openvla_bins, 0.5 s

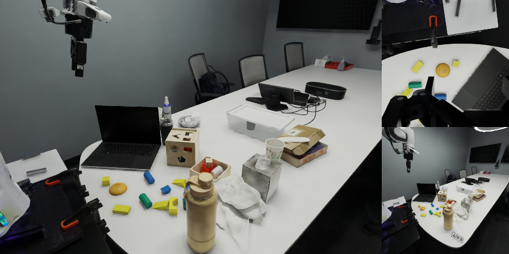R -365 -171 714, -22 92 34, -52 -40 76, 87. Camera 648, -1 -90 -44

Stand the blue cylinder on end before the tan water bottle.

175 167 221 154 170 222 254
